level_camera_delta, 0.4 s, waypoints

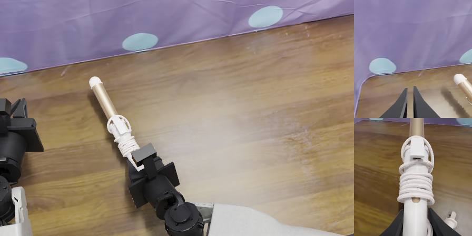R -87 919 246, -49 50 72, 85 10 51, 27. L -301 789 323, -2 35 94, 100 -1 2, 7. Camera 966, 0 94 35, 100 0 0

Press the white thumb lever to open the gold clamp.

R498496497502501499473 L500500500500500500501
